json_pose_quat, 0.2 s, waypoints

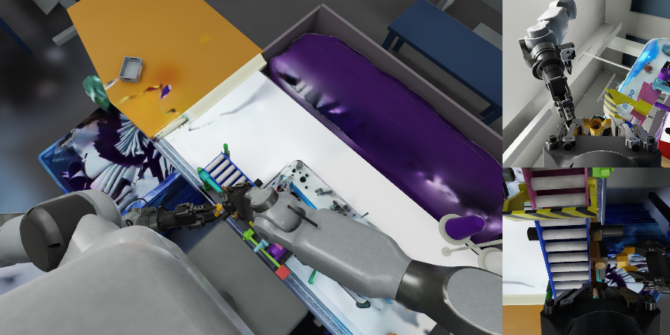R 263 205 190, 0 59 -81, -100 -1 -1, 8. L 205 184 159, 73 -58 36, 2 -50 -86, 41. Camera 137 -34 1086, 24 25 -94, 73 -69 0
{"right": {"position": [0.263, 0.205, 0.190], "rotation": [0.222, -0.679, 0.666, 0.216], "gripper": 0.008}, "left": {"position": [0.205, 0.184, 0.159], "rotation": [0.207, -0.339, 0.453, -0.798], "gripper": 0.041}}

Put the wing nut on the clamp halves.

{"right": {"position": [0.262, 0.205, 0.190], "rotation": [0.221, -0.680, 0.665, 0.216], "gripper": 0.000}, "left": {"position": [0.211, 0.184, 0.160], "rotation": [0.205, -0.336, 0.455, -0.799], "gripper": 0.000}}
